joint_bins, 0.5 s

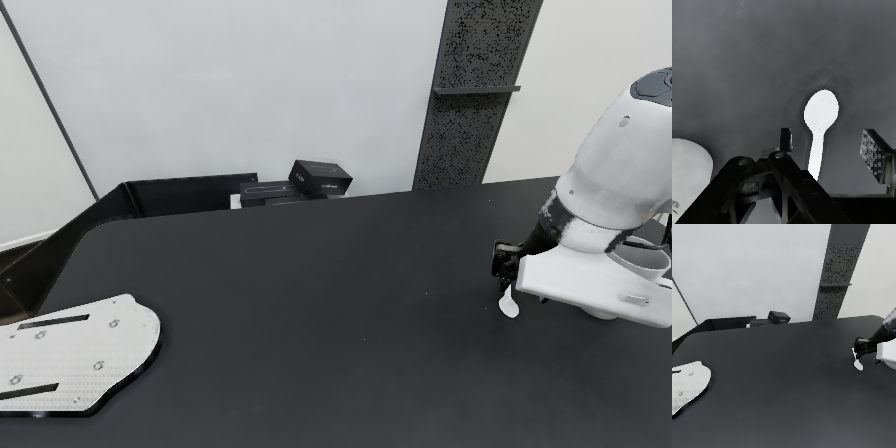R joints 9 26 -4 -134 -46 169 85, 534 65 67, 21 -15 -97, 57 82 0, 55. Camera 271 448 463, 76 -21 -61, -25 -97 2

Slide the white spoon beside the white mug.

136 145 119 138 123 135 135 156
